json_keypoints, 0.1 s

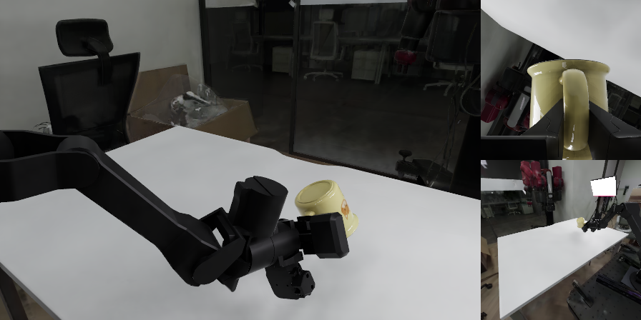R 564 -328 100, 93 -24 -29, 8 88 -46, 10. Camera 98 -471 451, 77 48 -42, 52 -85 -2
{"arm": {"points": [453.4, -298.7, 134.7, 563.2, -340.9, 106.7, 565.7, -314.7, 93.0]}}

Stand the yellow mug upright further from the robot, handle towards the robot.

{"arm": {"points": [454.6, -295.8, 136.9, 566.0, -333.9, 111.8, 564.3, -322.7, 95.3]}}
